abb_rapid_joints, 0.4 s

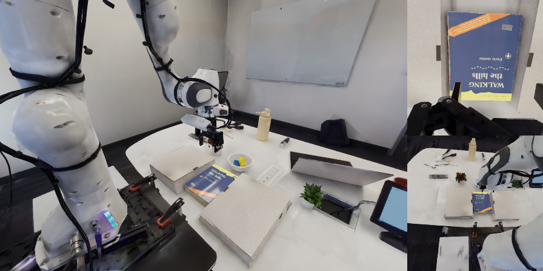R joints -10 9 8 -146 -4 156 -1, 457 -14 254, 0 0 -100, -1 100 0, 88. Camera -16 -464 644, 63 64 -44, 70 -71 -2
MoveAbsJ [-10.1,9.3,7.6,-146.0,-3.9,155.7,-1.0], vmax, fine, tool0;
g_MoveTo 88.0;

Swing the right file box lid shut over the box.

Stop;
